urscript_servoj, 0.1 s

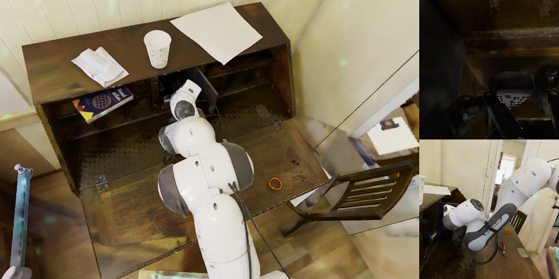R joints 31 51 -18 -96 -7 192 16, 796 231 39, 72 10 -69, -26 96 -12, 44. Camera 58 185 1017, 47 -9 -88, 5 -99 13
servoj([0.5338, 0.8908, -0.3139, -1.6752, -0.1224, 3.3597, 0.2708])
rq_move(128)

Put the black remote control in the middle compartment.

servoj([0.4927, 0.9742, -0.2769, -1.5477, -0.1249, 3.3160, 0.2711])
rq_move(246)
